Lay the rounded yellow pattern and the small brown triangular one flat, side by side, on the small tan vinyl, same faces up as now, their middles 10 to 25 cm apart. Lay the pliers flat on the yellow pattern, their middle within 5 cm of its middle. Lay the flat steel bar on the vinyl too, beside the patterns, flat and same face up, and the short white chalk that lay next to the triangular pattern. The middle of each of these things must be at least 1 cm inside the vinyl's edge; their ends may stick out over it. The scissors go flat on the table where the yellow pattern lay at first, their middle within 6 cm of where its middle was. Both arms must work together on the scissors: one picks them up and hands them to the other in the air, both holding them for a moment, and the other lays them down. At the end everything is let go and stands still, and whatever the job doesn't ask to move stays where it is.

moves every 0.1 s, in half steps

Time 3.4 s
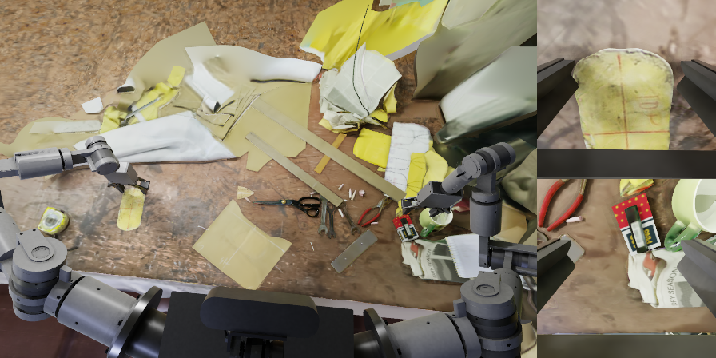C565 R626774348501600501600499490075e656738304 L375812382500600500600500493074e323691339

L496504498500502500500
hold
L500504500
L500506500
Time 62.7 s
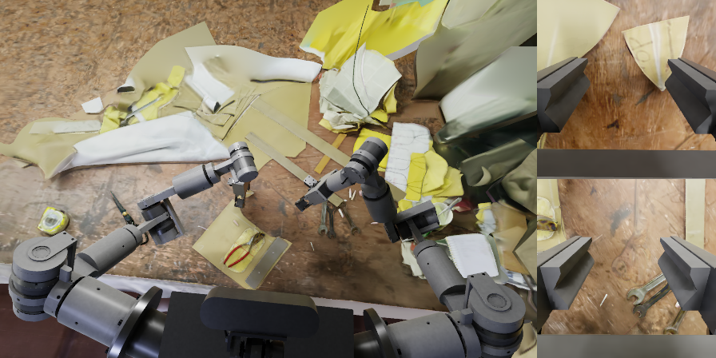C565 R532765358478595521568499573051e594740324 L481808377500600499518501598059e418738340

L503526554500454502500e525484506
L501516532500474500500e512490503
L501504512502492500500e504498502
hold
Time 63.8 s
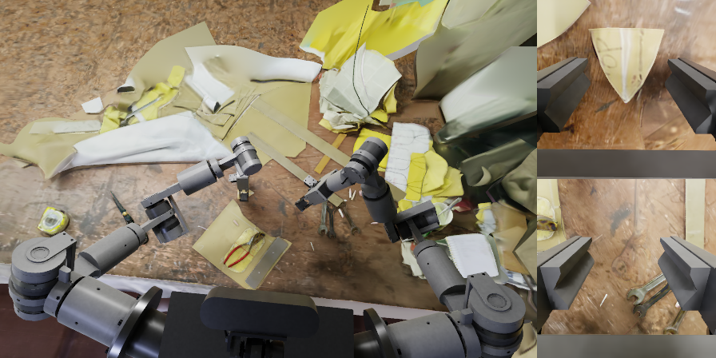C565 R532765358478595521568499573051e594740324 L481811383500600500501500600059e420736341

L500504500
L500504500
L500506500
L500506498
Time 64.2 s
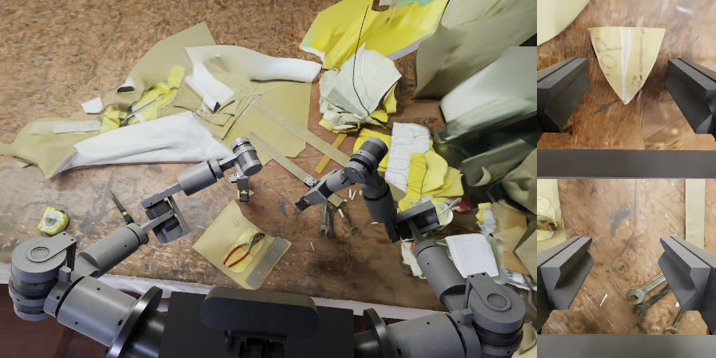C565 R532765358478595521568499573051e594740324 L481812383500600500501500600059e420736341

L500504500
hold
L500504500
L500504498
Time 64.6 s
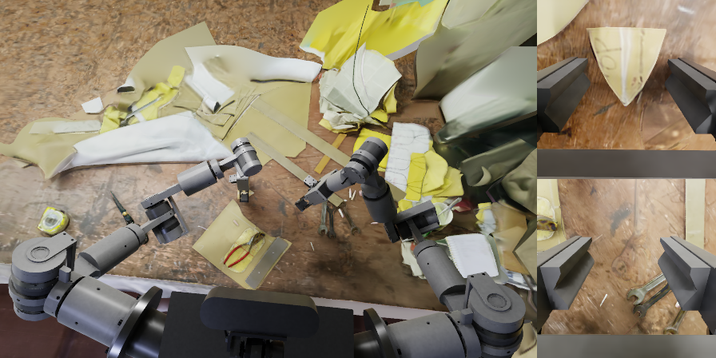C565 R532765358478595521568499573051e594740324 L481812383500600500501500600059e420736340

L502504500
L500504500
L500504500
L500504500
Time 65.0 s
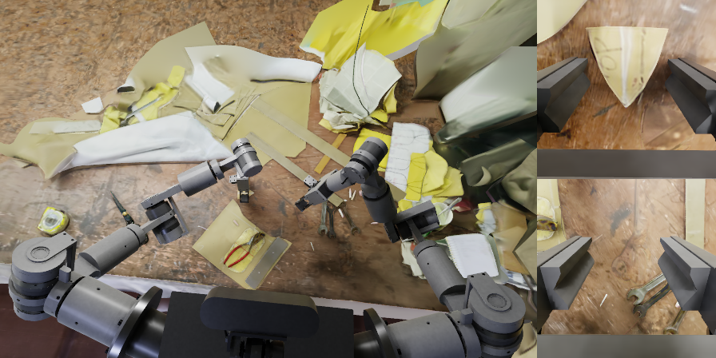C565 R532765358478595521568499573051e594740324 L481813383500600500501500600059e420736340

L500504500
L500504500
L500504500
L500504500
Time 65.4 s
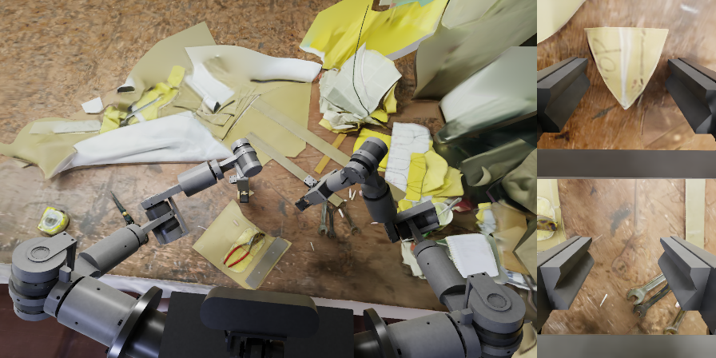C565 R532765358478595521568499573051e594740324 L481814383500600500501500600059e420737340

L500504498
L500504500
L500504500
L500500500
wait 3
L500502500500500500495
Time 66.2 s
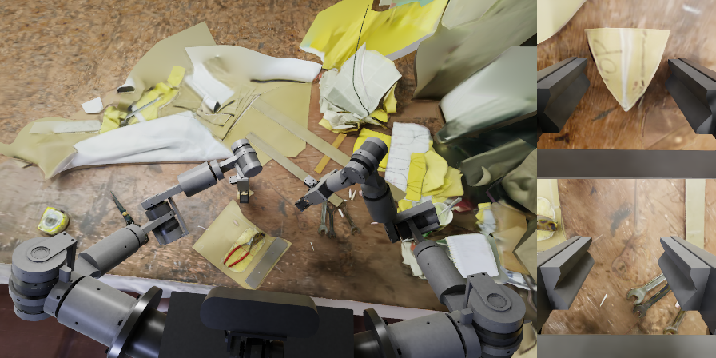C565 R532765358478595521568499573051e594740324 L481814383500600500501500600059e420737340

L500502500500500500495
L500500500500500500495
L500500500500500500490
L500498500500500500495
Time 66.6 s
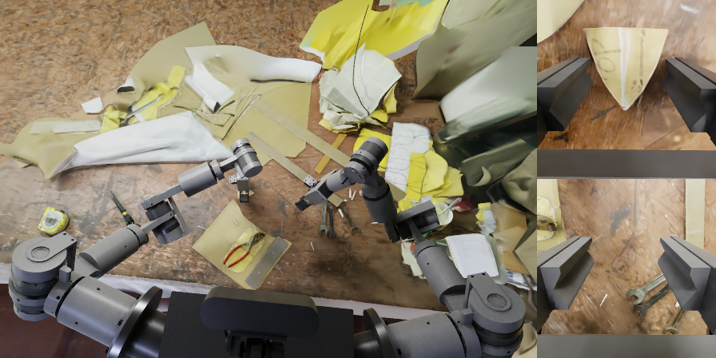C565 R532765358478595521568499573051e594740324 L481814383500600500501500600052e420737340

L498496498500500500490
L498496498500500500490
L500494498500500500495
L500494500500500500490
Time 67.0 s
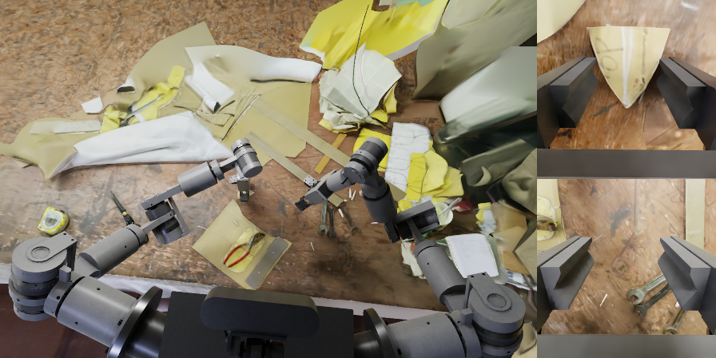C565 R532765358478595521568499573051e594740324 L482813382500600501502499600047e420737340

L500494500500500500495
L498494500500500500495
L500494500500500500495
L500484500500500500505
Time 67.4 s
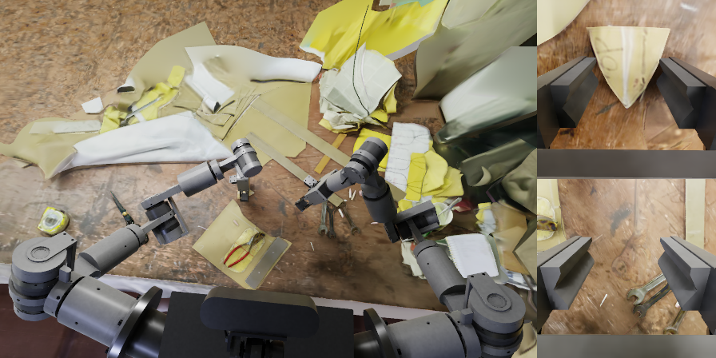C565 R532765358478595521568499573051e594740324 L482812382500600500502500600047e420737340

L500474500
L484446477
L469420455
L479452470e495512490
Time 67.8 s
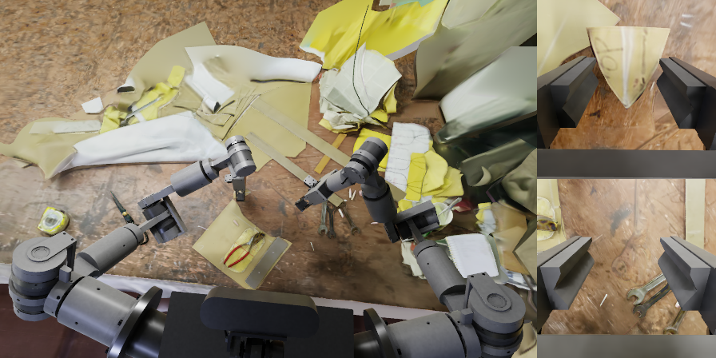C565 R532765358478595521568499573051e594740324 L479800378501600501502499600047e418737341

L493490493e507506491
hold
hold
hold
L497502492e502504496
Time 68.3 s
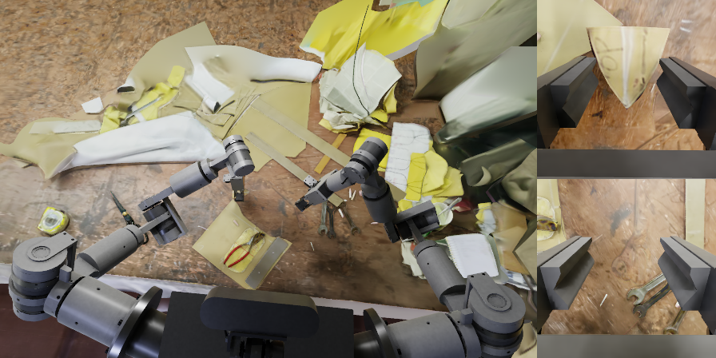C565 R532765358478595521568499573051e594740324 L478799377501600501501499600047e418739339

L490508475500502502500e496518482
L477516452500506504500e489536465
L465522431500506502500e481552448
L454522416500504502500e473562432
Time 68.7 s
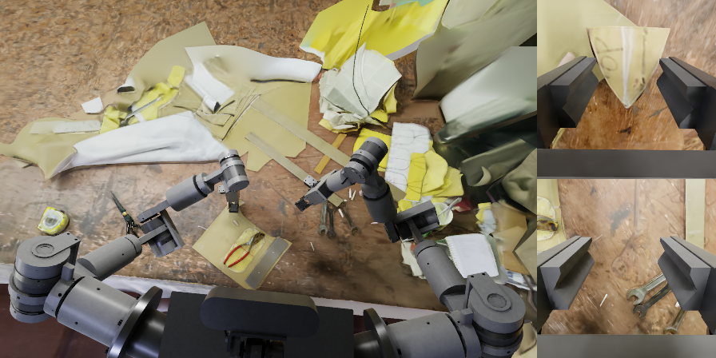C565 R532765358478595521568499573051e594740324 L472802366499600502505498600047e415747331

L445518407e470564421
L441514405e468560415
L436508404498498498500e467556411
L437504412498496498500e467546413
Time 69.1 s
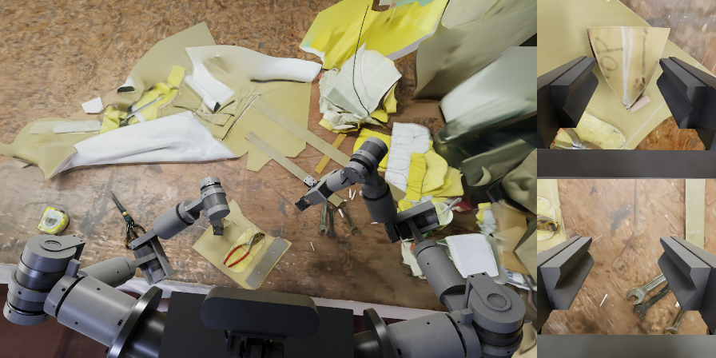C565 R532765358478595521568499573051e594740324 L459804346499600501505499600047e409759314

L442502425498494498500e473534426
L454498440498494498500e478524442
L471498467e489512465
L489502487e497504486
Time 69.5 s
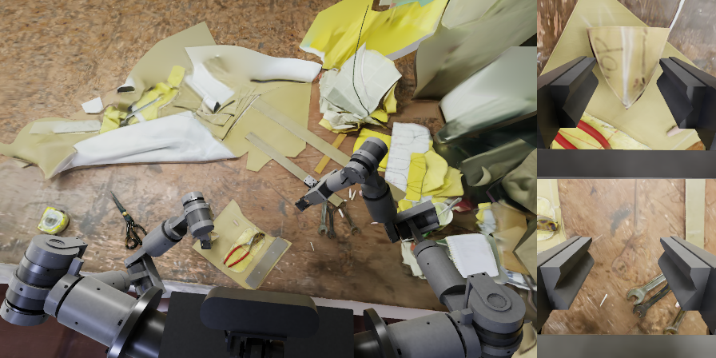C565 R532765358478595521568499573051e594740324 L451804336500600500502500600047e405764303

L498502496
hold
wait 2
L500508500
L500518500
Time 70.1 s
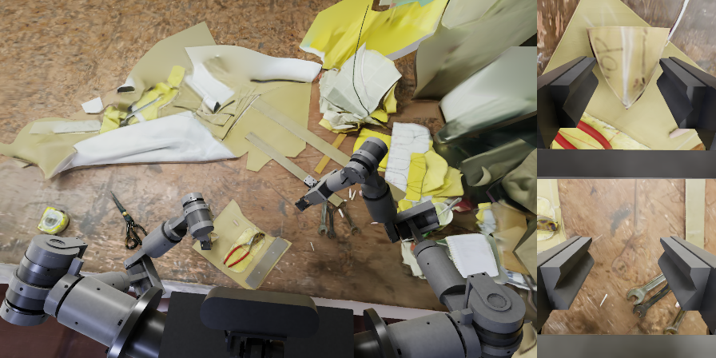C565 R532765358478595521568499573051e594740324 L452805336500600500502500600047e404764302

L498522500
L498522500e502506478
L500522500e504506476
L500520500
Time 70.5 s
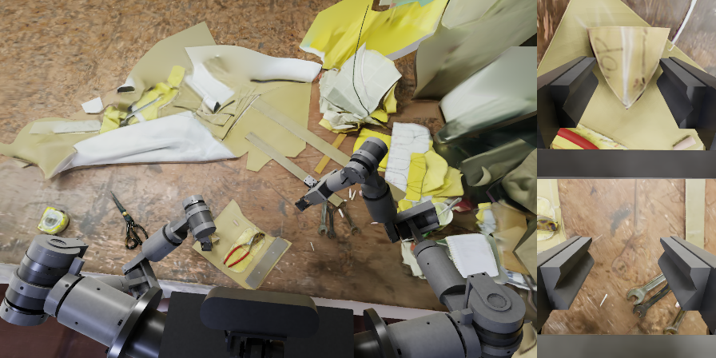C565 R532765358478595521568499573051e594740324 L451809336500600500502500600047e403765299

L500514500
L500508500
L500502500500500500514
L500500500500500500512
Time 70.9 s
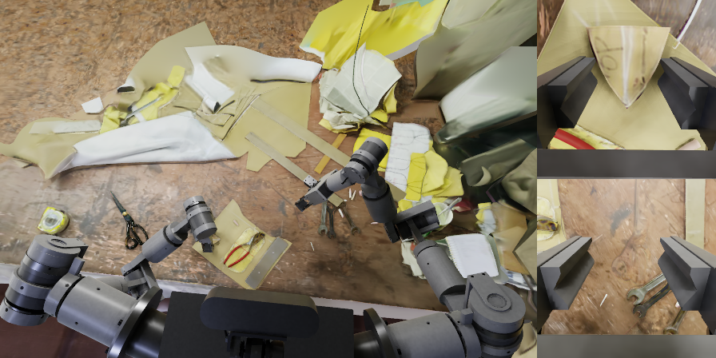C565 R532765358478595521568499573051e594740324 L452811336500600500502500600049e403765298

L498500500500500500509
hold
hold
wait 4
L500488500
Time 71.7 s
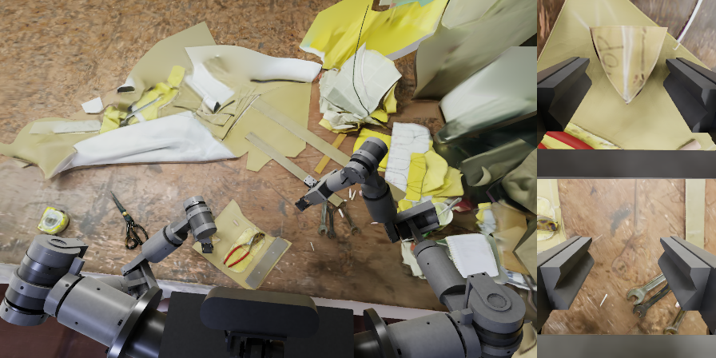C565 R532765358478595521568499573051e594740324 L451811335500600500502500600056e404765299

L500476500
L502436500
L502398500
L504432502e550484519
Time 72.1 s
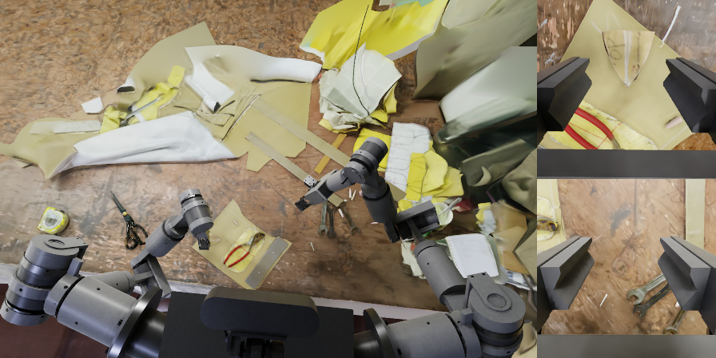C565 R532765358478595521568499573051e594740324 L451797336500600500502500600056e410763303

L502484502e518496500
hold
hold
hold
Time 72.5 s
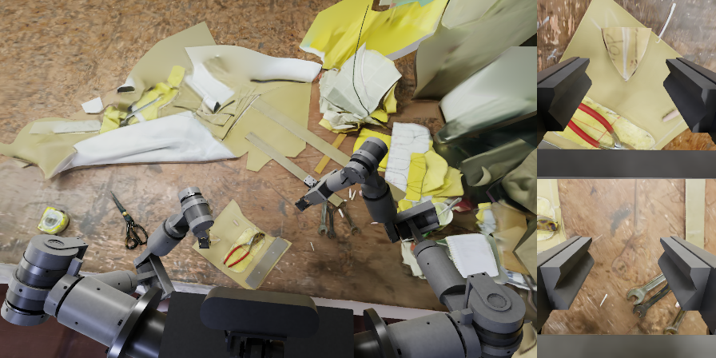C565 R532765358478595521568499573051e594740324 L451796336500600500502500600056e412762303

hold
hold
hold
hold
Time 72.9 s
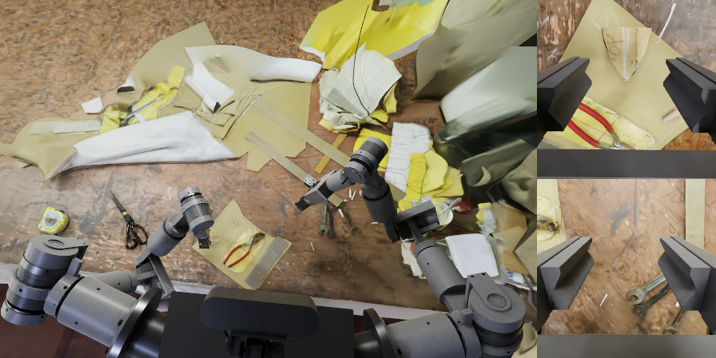C565 R532765358478595521568499573051e594740324 L451796336500600500502500600056e412762303

hold
hold
hold
hold
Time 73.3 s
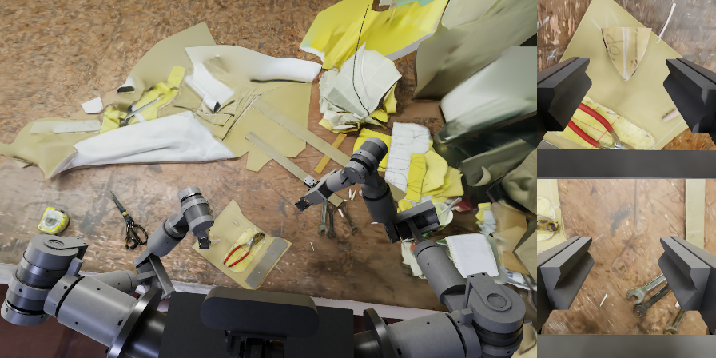C565 R532765358478595521568499573051e594740324 L451796336500600500502500600056e412762303

hold
hold
hold
hold
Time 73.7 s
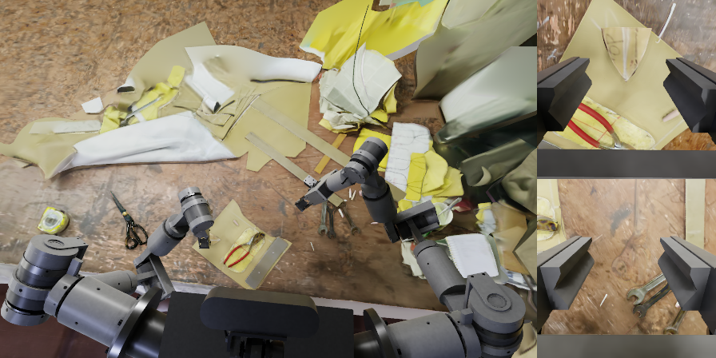C565 R532765358478595521568499573051e594740324 L451796336500600500502500600056e412762303

done
